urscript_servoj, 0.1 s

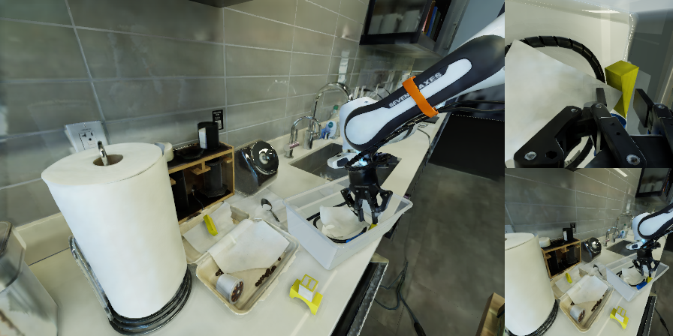R joints 13 6 -19 -132 0 114 -101, 408 -42 54, -40 2 -92, -92 -8 39, 35. Camera 235 512 453, 72 -52 -46, -58 -82 3
servoj([0.2296, 0.1033, -0.3265, -2.2971, 0.0032, 1.9979, -1.7563])
rq_move(153)

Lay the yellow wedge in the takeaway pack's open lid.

servoj([0.2289, 0.0749, -0.3282, -2.3158, -0.0009, 1.9756, -1.7517])
rq_move(151)
